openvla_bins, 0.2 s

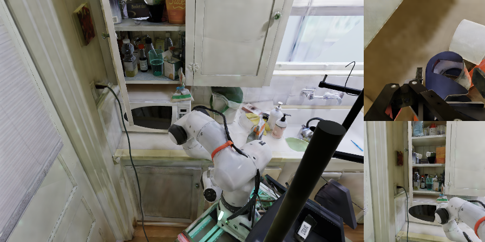R 300 487 1395, 44 28 85, 53 69 -50, 69. Camera 940, 0 -78 -62

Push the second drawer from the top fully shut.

128 128 127 128 128 128 201
